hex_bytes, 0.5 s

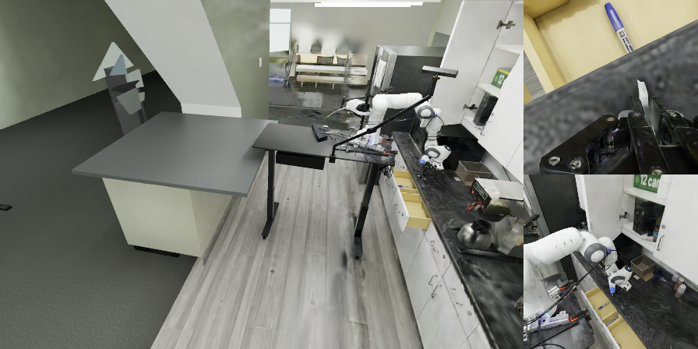R 1466 1339 2037, -22 95 21, 63 -3 78, 14. Camera 1355, 0 54 84, 100 0 0

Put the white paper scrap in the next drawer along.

8A180F600800800800FF9
